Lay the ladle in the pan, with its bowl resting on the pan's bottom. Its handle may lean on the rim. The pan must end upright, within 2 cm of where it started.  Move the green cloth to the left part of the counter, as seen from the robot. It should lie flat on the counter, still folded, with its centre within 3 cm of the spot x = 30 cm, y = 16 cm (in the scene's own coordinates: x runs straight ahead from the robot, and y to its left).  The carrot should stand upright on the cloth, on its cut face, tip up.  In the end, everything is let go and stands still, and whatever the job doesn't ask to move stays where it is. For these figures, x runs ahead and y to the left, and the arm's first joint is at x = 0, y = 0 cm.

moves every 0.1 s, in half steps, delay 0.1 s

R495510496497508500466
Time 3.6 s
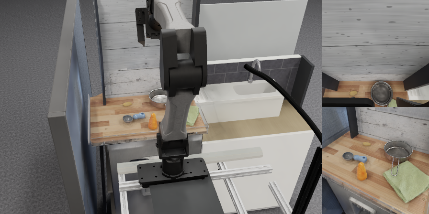C536 R499625510487564576598500517074

R492522491493516499466
R480546481487532500479
R476570473482546500500
R476598463474560500500
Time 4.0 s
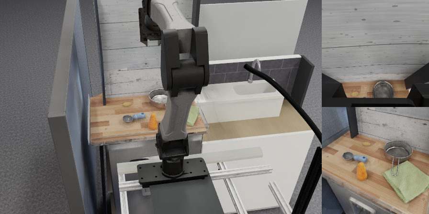C536 R496626509491564576599500512038

R483614458469572500500
R487622456466580501500
R489624450465582502500
R492620447466584503500
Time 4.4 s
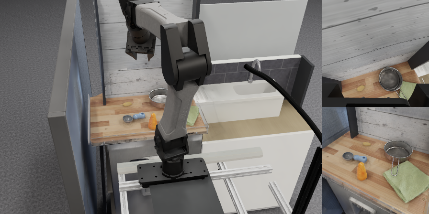C536 R488638504509573568599502484040

R490616443469584506500
R487612443471582507500
R481608444475582508500
R480602445477580509500
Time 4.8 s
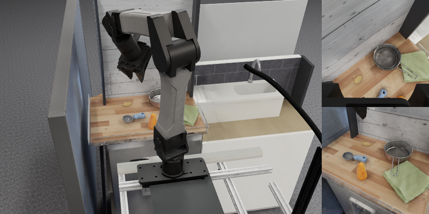C536 R483655498527583549587501450040

R479598447480578512500
R482590452484570513500
R483586455486562514500
R490578461487546510500
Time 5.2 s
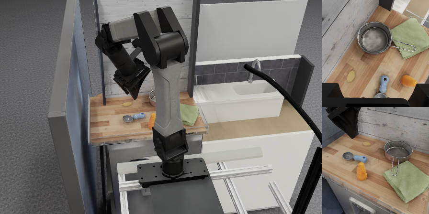C536 R479667493536588532564501424040

R497570469487534507500
R500550477490520502500
R501534483493512502500
R503524484493508499500
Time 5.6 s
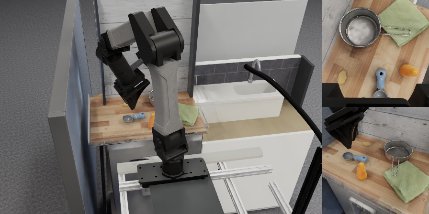C536 R478674491536590523553501415040

R505522484493506499500
R507522482491504498500
R507522482493504497500
R508520484493502497500
